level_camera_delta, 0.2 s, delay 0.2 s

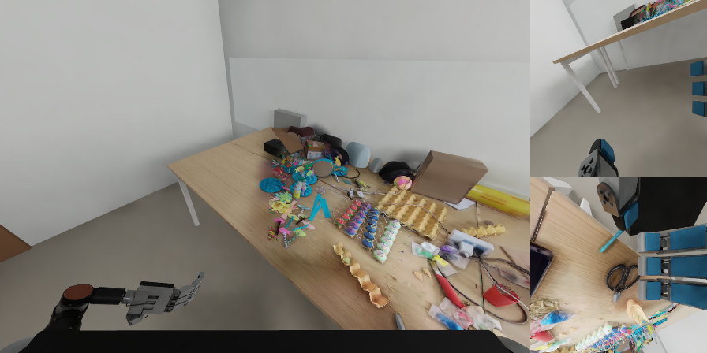R 413 706 -24, 19 81 55, 67 31 -68, 14, tips -99 -71 132, -87 -93 123, -63 -111 120, -37 -126 116. L -432 822 333, -28 37 88, 96 5 28, 144, tips -104 36 147, -157 205 127, -127 221 126, -95 235 127. Base. Camera 729, 0 58 81, 100 0 0

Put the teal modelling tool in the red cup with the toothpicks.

R501505502500500500501t500500500i500501499m500500500r500500500 L500500500500500500500t500500500 B500500500
